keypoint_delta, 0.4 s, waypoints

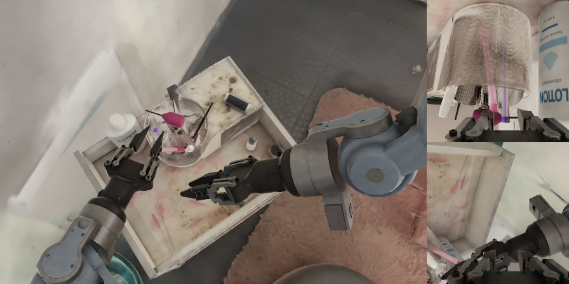R -37 645 106, -83 56 -4, -41 -66 -62, 28. L -114 731 227, 35 35 87, -93 4 36, 29. Camera 876, 0 96 28, 100 0 0

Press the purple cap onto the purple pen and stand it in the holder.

R500500500502503503498497498 L485471465497502501505501497
